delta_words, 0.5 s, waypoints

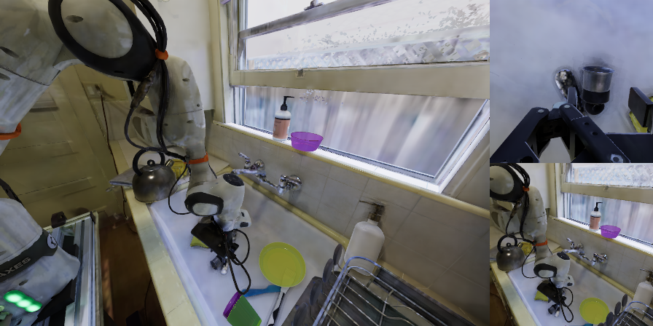R -95 601 378, -19 98 -7, -83 -12 54, 57. Camera 499, 1 46 89, 100 -1 0

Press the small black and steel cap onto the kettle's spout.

R left 6 down 54 away 9 tipnear 1 cw 1 tipleft 1 open 1
